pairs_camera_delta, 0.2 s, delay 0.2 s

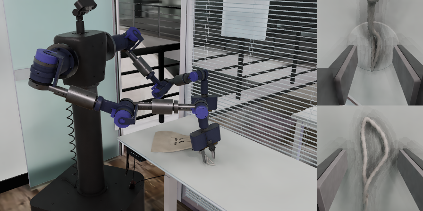R 255 267 1745, 19 89 42, -87 35 -34, 46. L 288 101 2182, 4 94 33, -100 2 6, 34. Camera 878, 0 -94 -34

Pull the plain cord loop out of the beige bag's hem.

R: position x=-3 y=-14 z=-5 rotation rx=+0.1 ry=-0.3 rz=+0.2 grip=+1 | L: position x=-2 y=-15 z=-3 rotation rx=-0.2 ry=+0.1 rz=+0.0 grip=+1
